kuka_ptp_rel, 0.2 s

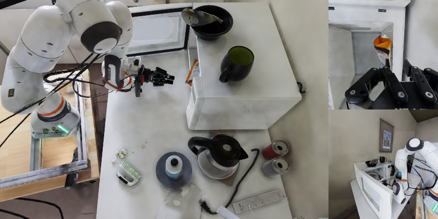R joints -4 43 27 -143 -142 84 76, 540 85 74, 93 -35 -13, -13 5 -99, 36. Camera 357 -515 960, 11 45 -89, 97 -24 0

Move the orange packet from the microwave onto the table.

PTP_REL {A1 0.01, A2 -0.15, A3 0.05, A4 -0.07, A5 0.08, A6 0.17, A7 0.12}
GRIP(36.2)
